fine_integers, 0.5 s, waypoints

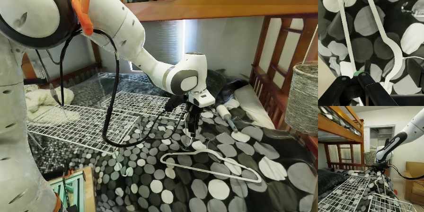R 591 100 171, 4 -2 -100, 73 68 2, 55. Camera 238 -361 626, 33 81 -49, 91 -40 -5
59081,10008,17148,12367,28346,-36,5484

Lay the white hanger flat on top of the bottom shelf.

69147,6684,12146,15722,27176,-15,5521
